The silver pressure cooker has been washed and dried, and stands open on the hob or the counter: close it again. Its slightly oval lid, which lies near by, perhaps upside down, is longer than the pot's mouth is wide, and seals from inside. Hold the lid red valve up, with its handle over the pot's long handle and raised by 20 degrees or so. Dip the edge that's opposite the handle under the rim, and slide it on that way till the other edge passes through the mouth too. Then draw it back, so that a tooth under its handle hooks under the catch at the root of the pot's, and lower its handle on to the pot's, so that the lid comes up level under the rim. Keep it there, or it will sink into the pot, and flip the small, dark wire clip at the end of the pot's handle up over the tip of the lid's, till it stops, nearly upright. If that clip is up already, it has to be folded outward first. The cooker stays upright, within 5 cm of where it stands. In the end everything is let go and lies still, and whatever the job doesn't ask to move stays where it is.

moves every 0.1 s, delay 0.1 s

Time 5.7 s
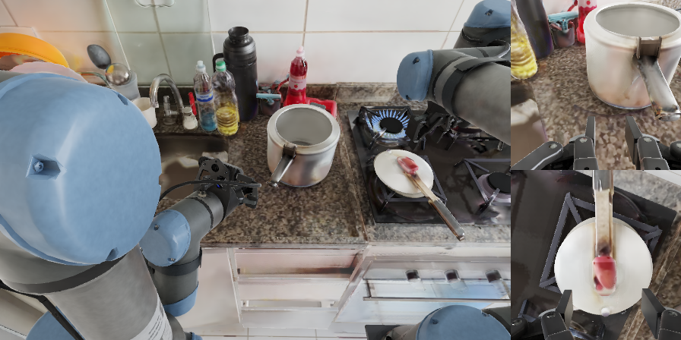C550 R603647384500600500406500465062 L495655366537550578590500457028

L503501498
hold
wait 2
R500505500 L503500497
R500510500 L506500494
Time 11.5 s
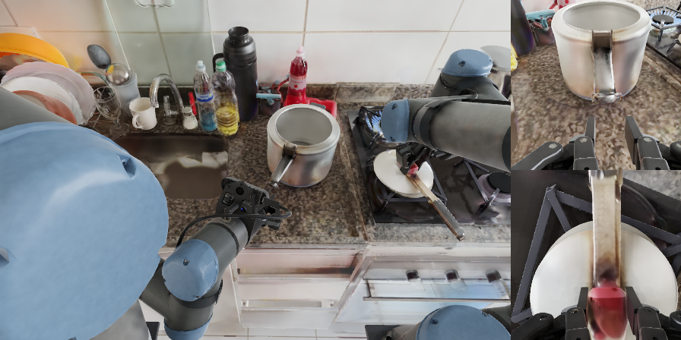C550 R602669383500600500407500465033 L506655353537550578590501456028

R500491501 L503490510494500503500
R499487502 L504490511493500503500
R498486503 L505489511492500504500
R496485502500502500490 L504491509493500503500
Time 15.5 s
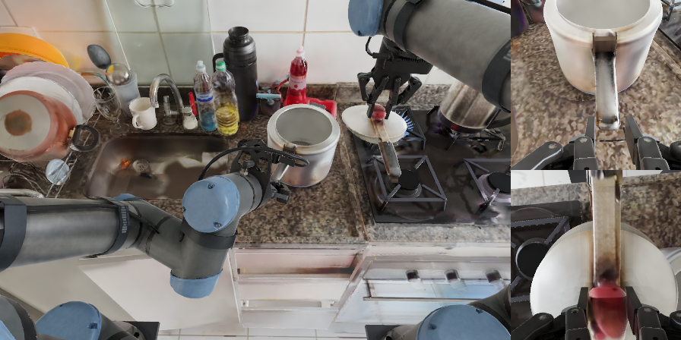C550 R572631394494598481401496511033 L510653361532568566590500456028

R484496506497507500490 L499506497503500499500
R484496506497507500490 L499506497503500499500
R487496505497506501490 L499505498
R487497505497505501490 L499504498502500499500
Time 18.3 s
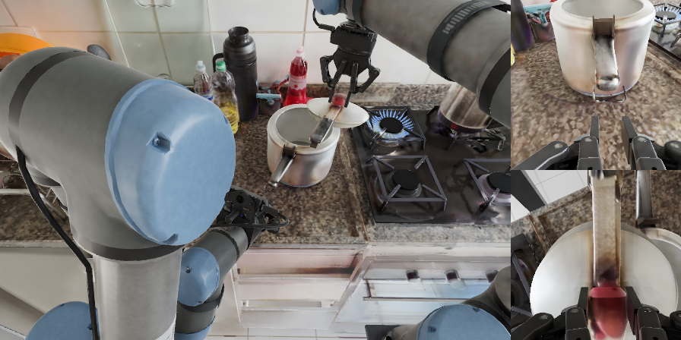C550 R550628402484594470410499544033 L506662355538548579590500456022

L500504499501500500500
L499503499
L499503499
L499503499
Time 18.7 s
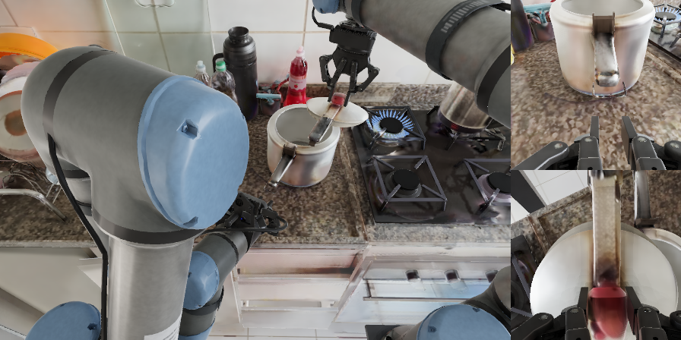C550 R550628402484594470410499544033 L506663354538547579590500456022

L500504499
L500504499
L500503499
L500503500
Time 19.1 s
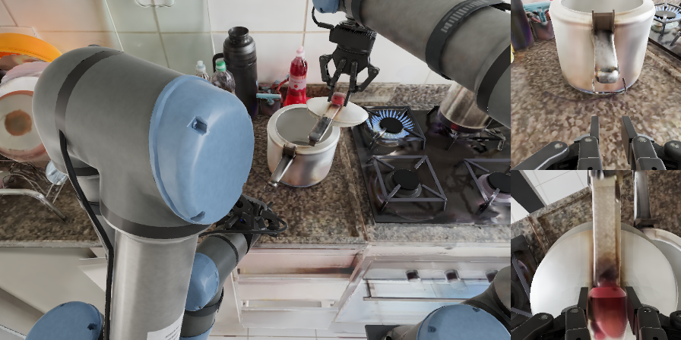C550 R550627402484594470410499544033 L506664354538547579590500456022

L500503500
L500502500
hold
hold
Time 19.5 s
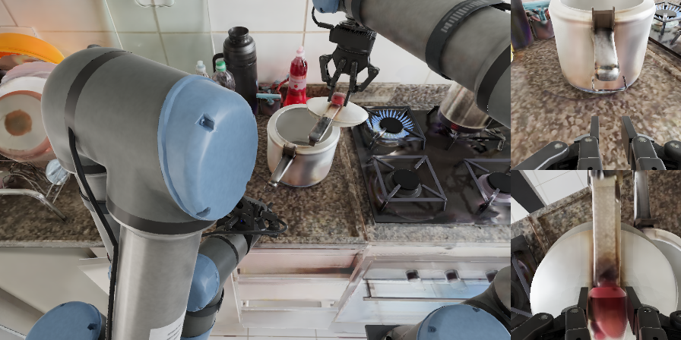C550 R550627402484594470410499544033 L506664354538547579590500456022

hold
R494501502
R488502503
R488502503
R488502503
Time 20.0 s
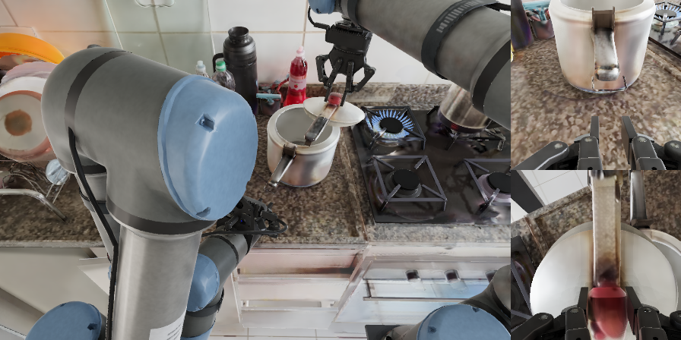C550 R547628402484594470410499544033 L506664354538547579590500456022

R488502504
R484502505
R484502505
R484502504500500501490
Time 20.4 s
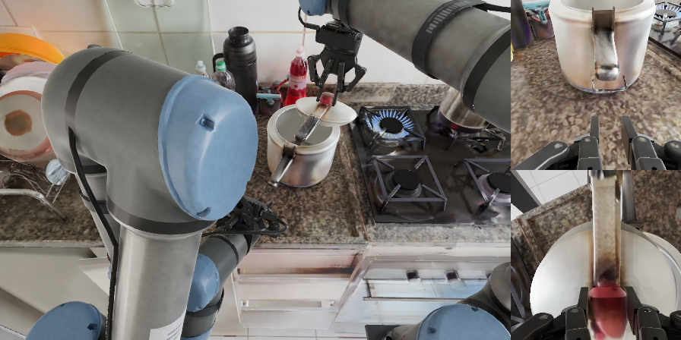C550 R543629404484594470410499544033 L506664354538547579590500456022

R486502504
R486503504
R486505504
R485506504
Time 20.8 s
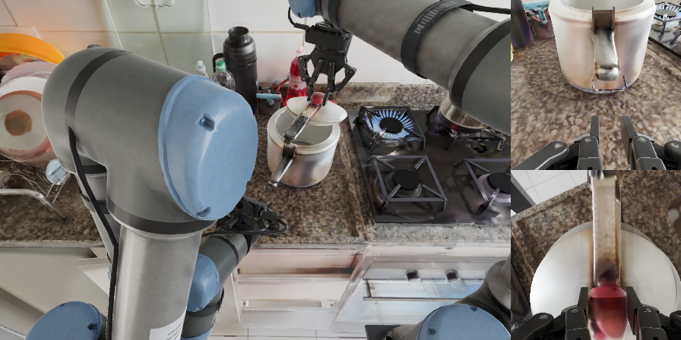C550 R537630405483594469410498544033 L506664354538547579590500456022

R485506505499500500490
R488504504
R492508503
R496512502
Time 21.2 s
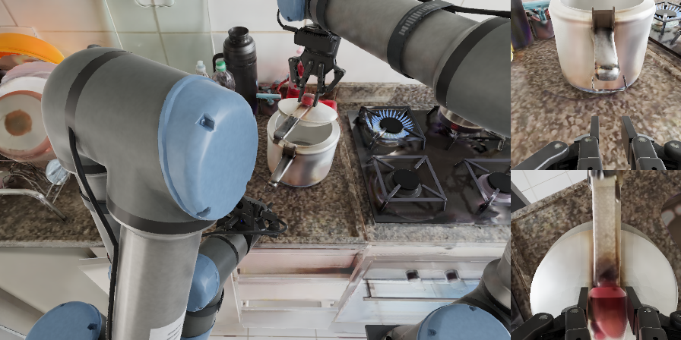C550 R532631406483593469410499544033 L506664354538547579590500456022

R497516502
R500516502
R501516502
R502513502
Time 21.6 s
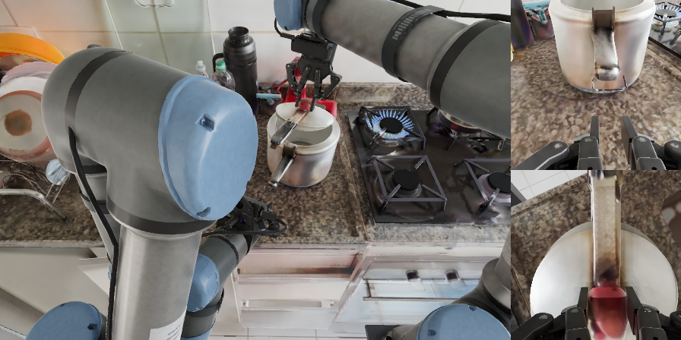C550 R531636407483593469410499544033 L506664354538547579590500456022

R502513502
R503514503
R502511502
R503511503
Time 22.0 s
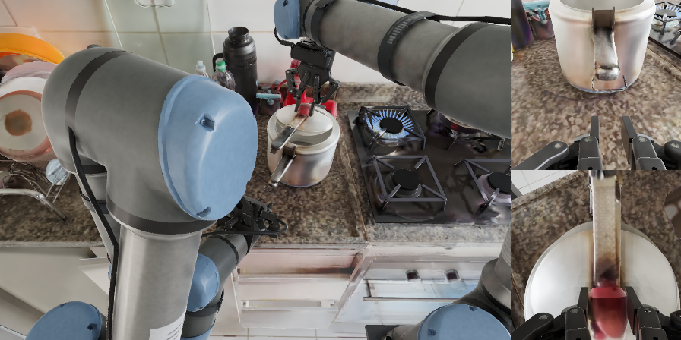C550 R532641408483593469410499544033 L506664354538547579590500456022

R503511503
R503510503
R503509502
R503509503
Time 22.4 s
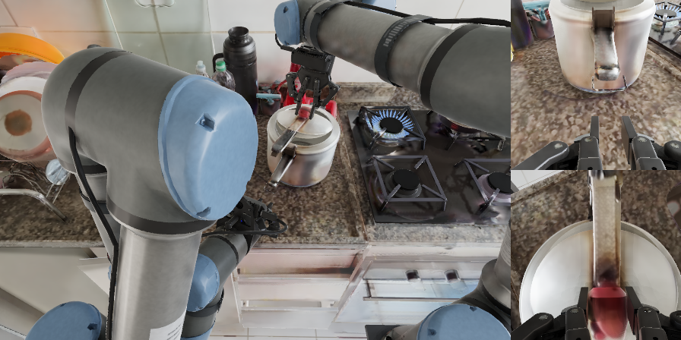C550 R532644409483593469410499544033 L506664354538547579590500456022

R503510503
R503508503
R502508503
R503508503
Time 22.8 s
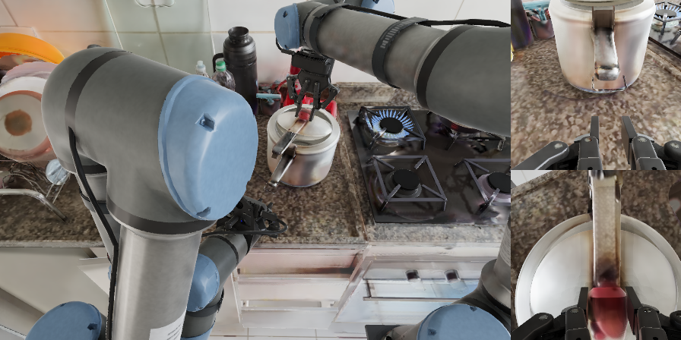C550 R533647410483593469410499544033 L506664354538547579590500456022

R503507502
R503506501
R502506501
R502506501
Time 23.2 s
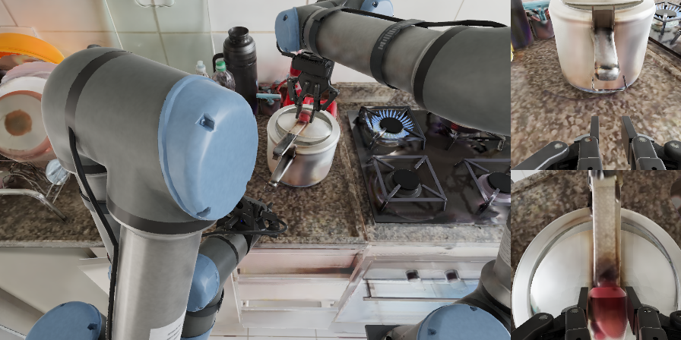C550 R533649411483593469410499544033 L506664354538547579590500456022

R502506501
R502506501
R502505501
R502504501
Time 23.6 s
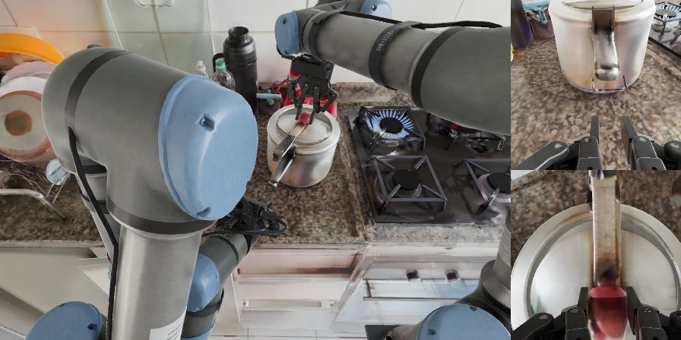C550 R533651411483593469410499544033 L506664354538547579590500456022

R502503500
R501504499
R501504499
R501504499
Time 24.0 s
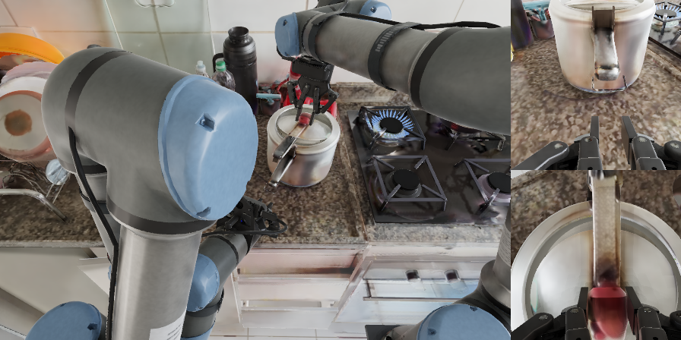C550 R533651411483593469410499544033 L506664354538547579590500456022

R501503499
R501504499
R500503499
R500503499
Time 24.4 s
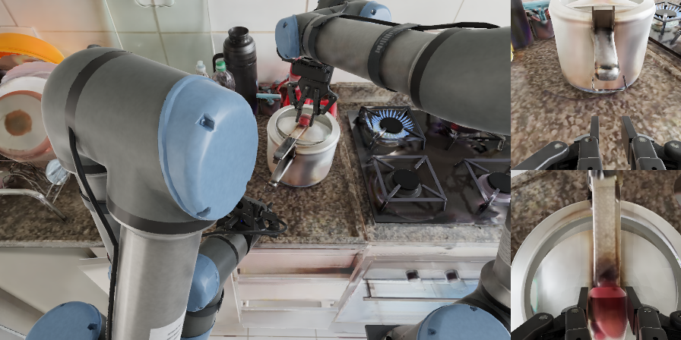C550 R533652411483593469410499544033 L506664354538547579590500456022

R500503498501500500490
R500502498
R499501497
hold
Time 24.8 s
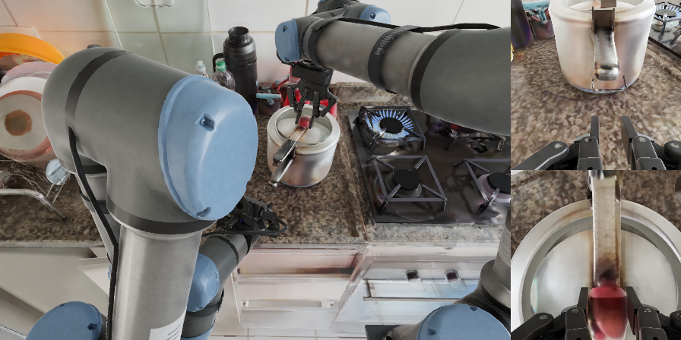C550 R533653411483594469410498544033 L506664354538547579590500456022

hold
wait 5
R500501499501500499490
R499501497502500499490
R498501494503500498490
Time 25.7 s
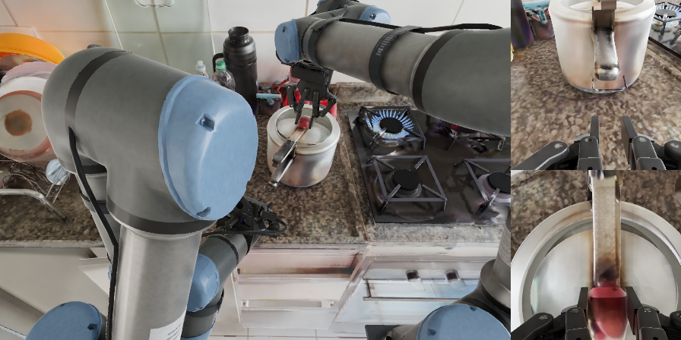C550 R533653410484594470410498544033 L506664354538547579590500456022

R497501493503500498490
R496502493503500498490
R497502494
R498502495502500499490
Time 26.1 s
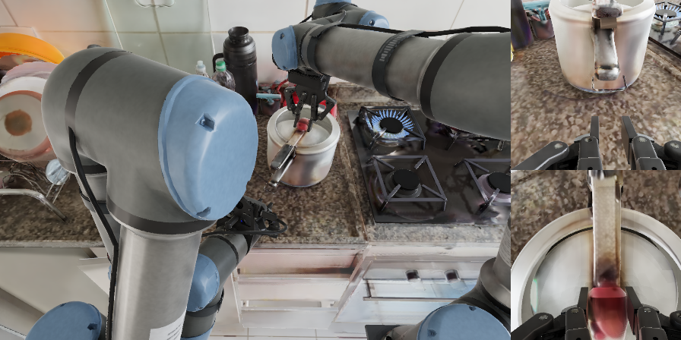C550 R532654408486595474410499544033 L506664354538547579590500456022

R498501496502500499490
R498500497504500499490
R499498498505500498490
R500496499506500497490
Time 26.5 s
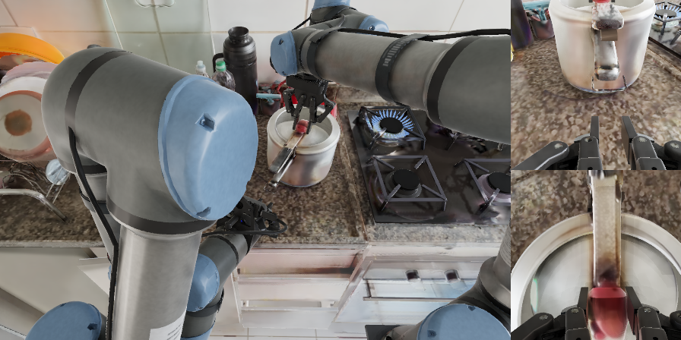C550 R531654406487596477410498544033 L506664354538547579590500456022

R500494499507500496490
R500492500508500496490
R499492500509500495490
R499492500509500495490
